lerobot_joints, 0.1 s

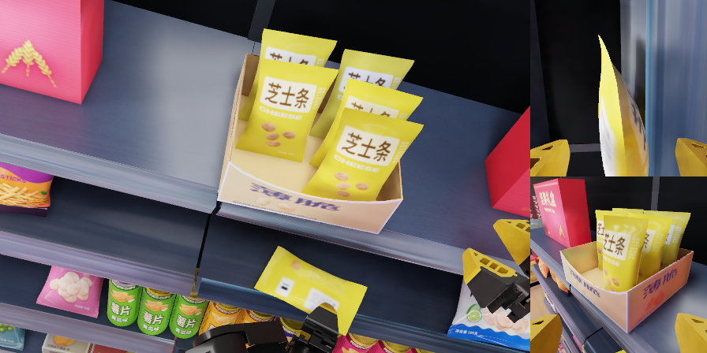R joints -19 56 63 -7 -69 0, 280 -212 428, 65 76 -1, 76 -65 -1, 69. L joints -62 146 62 81 -47 87, 342 -118 20, 96 -28 -4, -4 1 -100, 64. Camera -174 155 984, 64 -10 -76, 13 -96 24
{"right_j1.pos": -18.7, "right_j2.pos": 56.1, "right_j3.pos": 62.5, "right_j4.pos": -7.2, "right_j5.pos": -68.5, "right_j6.pos": 0.1, "right_grip.pos": 74, "left_j1.pos": -62.4, "left_j2.pos": 146.5, "left_j3.pos": 62.0, "left_j4.pos": 81.4, "left_j5.pos": -46.5, "left_j6.pos": 87.4, "left_grip.pos": 69}

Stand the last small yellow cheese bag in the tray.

{"right_j1.pos": -18.7, "right_j2.pos": 56.0, "right_j3.pos": 62.5, "right_j4.pos": -7.2, "right_j5.pos": -68.5, "right_j6.pos": 0.1, "right_grip.pos": 74, "left_j1.pos": -61.4, "left_j2.pos": 146.5, "left_j3.pos": 64.5, "left_j4.pos": 78.5, "left_j5.pos": -43.3, "left_j6.pos": 88.3, "left_grip.pos": 64}
